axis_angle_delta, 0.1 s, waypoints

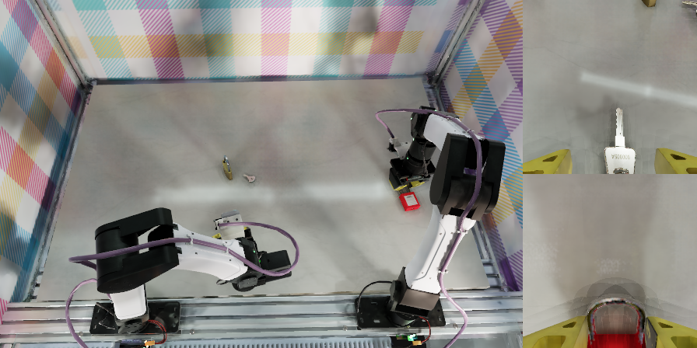R 334 -386 21, -11 -1 -99, 18 -98 -1, 29. L 189 92 43, 77 23 -59, 28 -96 -2, 42. Camera -174 22 948, 51 -1 -86, -2 -100 0

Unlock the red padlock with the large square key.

right position: 0.1 0.0 0.0; rotation: 0.70 -0.70 0.16 0.1; gripper: 0.0
left position: 0.7 -0.3 -1.7; rotation: -0.12 0.15 -0.98 1.7; gripper: 4.1
